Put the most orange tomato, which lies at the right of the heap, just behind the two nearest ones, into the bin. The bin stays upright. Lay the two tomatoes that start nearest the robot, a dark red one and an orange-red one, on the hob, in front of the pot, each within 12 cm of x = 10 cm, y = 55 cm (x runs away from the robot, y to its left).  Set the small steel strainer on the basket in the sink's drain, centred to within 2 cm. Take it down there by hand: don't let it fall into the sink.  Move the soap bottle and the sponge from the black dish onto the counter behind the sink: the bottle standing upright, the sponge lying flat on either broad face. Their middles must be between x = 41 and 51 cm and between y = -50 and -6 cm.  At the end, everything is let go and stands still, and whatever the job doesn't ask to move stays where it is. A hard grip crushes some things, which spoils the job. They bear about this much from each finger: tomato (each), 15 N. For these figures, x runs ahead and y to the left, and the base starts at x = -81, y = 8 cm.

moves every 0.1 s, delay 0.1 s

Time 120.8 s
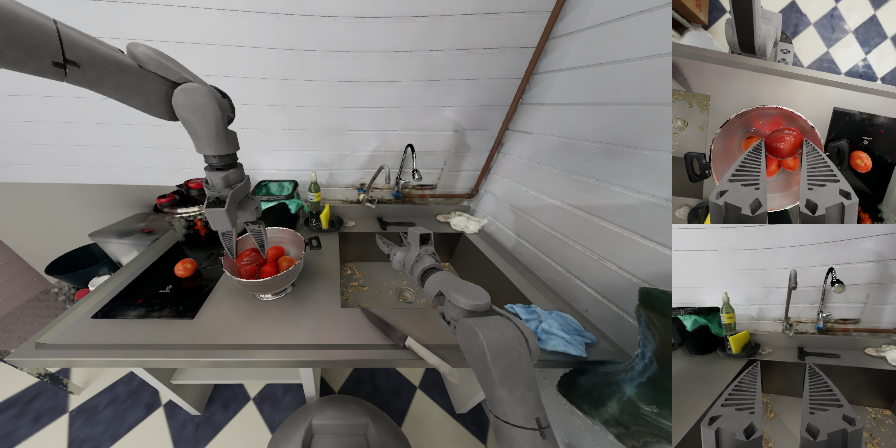C533 R550596386487523596599498514076e556606227 L444586348497600504401498483065e410469282 E500533

L501498498
L502499498
hold
hold
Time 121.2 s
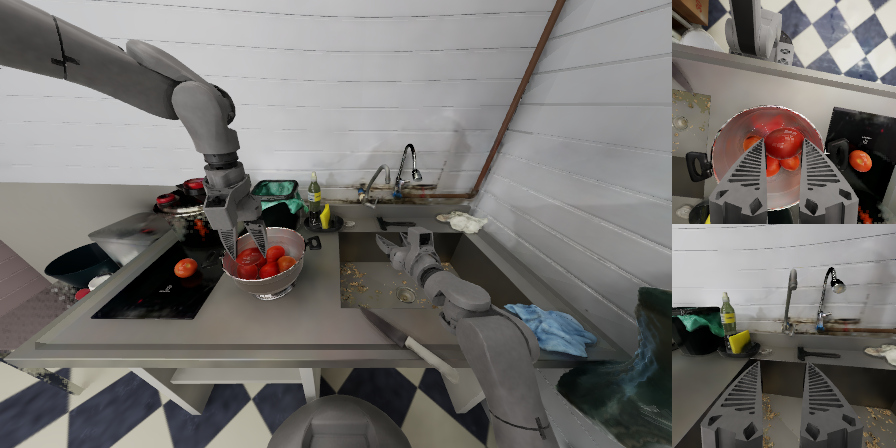C533 R550596386487523596599498514076e556606227 L444585348497600504401498483065e410468281 E500533

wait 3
L486491499502500501500
L472483499504500502500
L455478501506500503500
L447477500506500504500e483498468
L442484500506500504500e481504469
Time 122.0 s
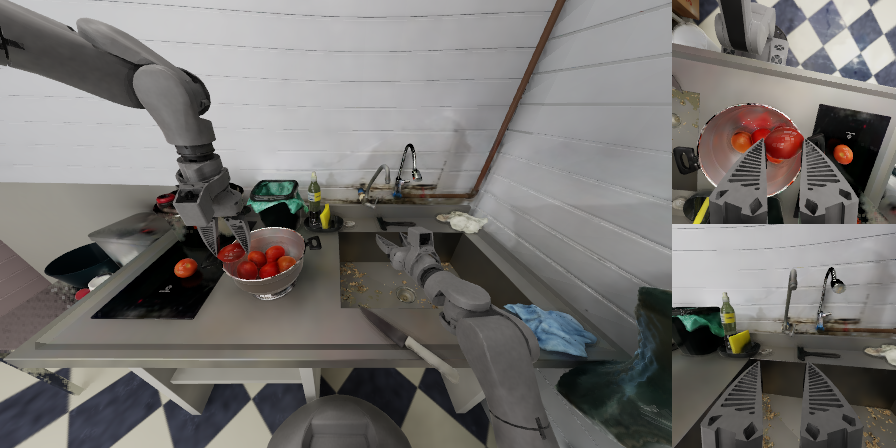C533 R550596386487523596599498514076e556606227 L431580346494599508402495483065e404469273 E500533

L440489503507500503500
L439496501506500502500
L439497501506500503500
L440498501506500503500
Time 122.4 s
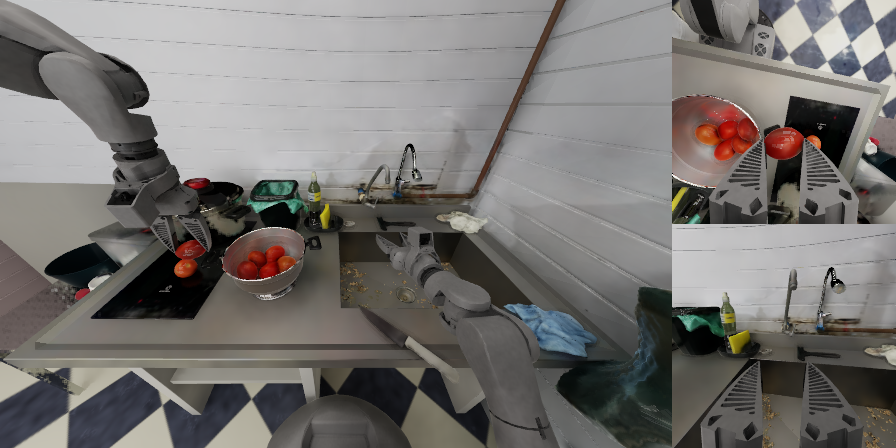C533 R550596386487523596599498514076e556606227 L406578346489598516402492483065e395474262 E500533

L439499501506500503500
L442509500505500502500e479533484
L445519500503499500500e482535491
L464538500499499497500
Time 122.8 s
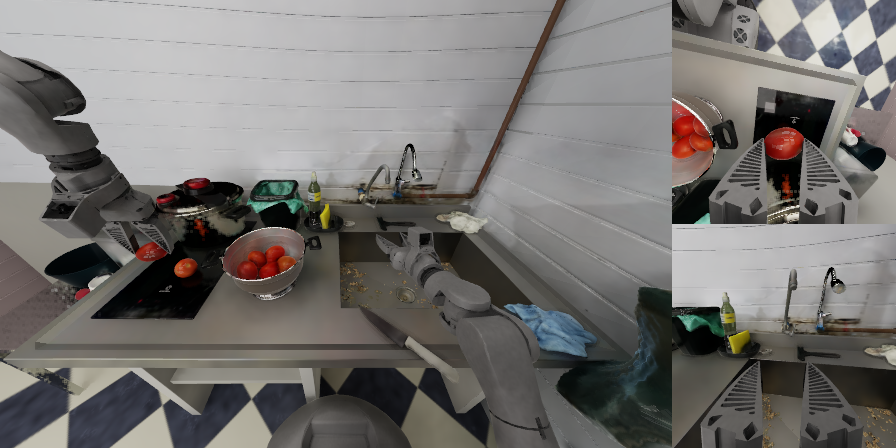C533 R550596386487523596599498514076e556606227 L381580346484596522402488483065e386486256 E500533

L478553498495499496500
L492563495492500495500
L497566492490500494500
L499556491491499495500
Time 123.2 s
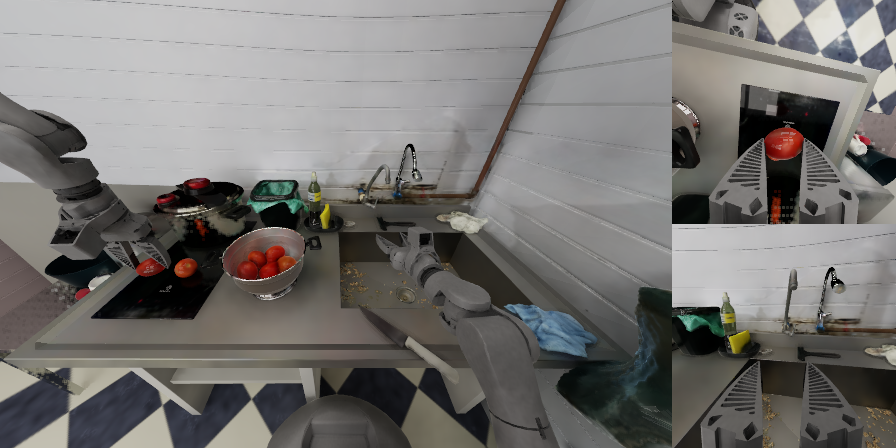C533 R550596386487523596599498514076e556606227 L374598348490598518402493483065e383496261 E500533

L497544490493499498500
L496529498497499500500e505497515
L496521500e505495511
L494513505
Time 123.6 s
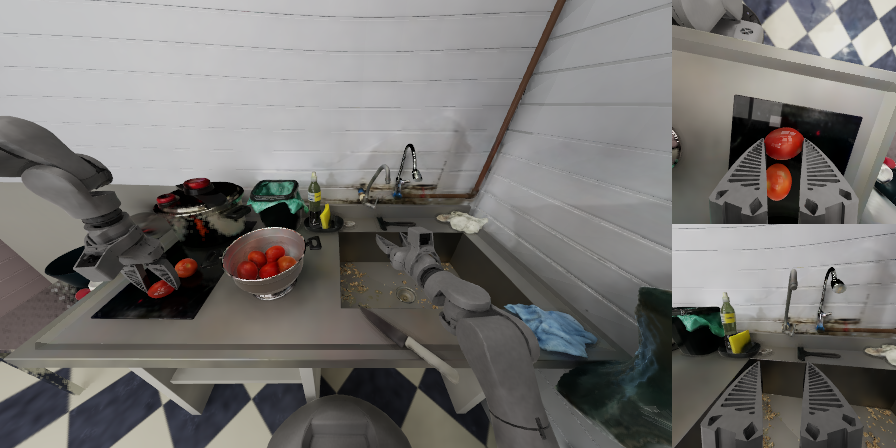C533 R550596386487523596599498514076e556606227 L374614344495599509401496483065e384497269 E500533

L497512506
L498510503500500501520
L498505502500500500520
L497500503501500501512
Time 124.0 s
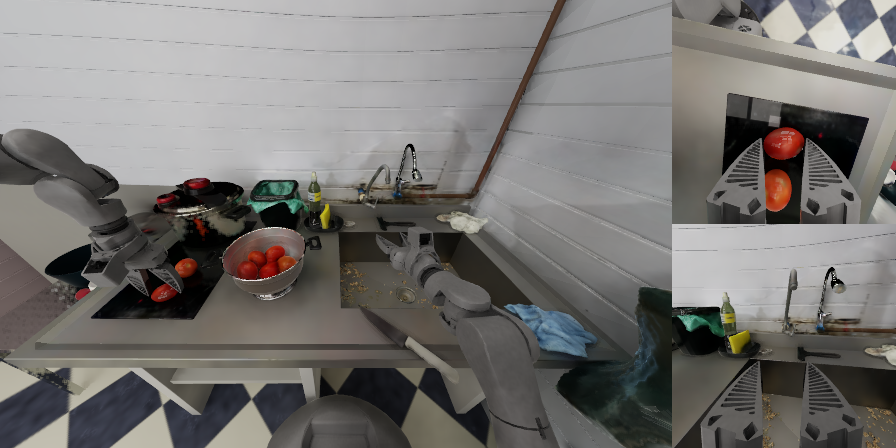C533 R550596386487523596599498514076e556606227 L374618345494599509401496483077e385497270 E500533

L497500502
L498500502
L498500502
L498500502
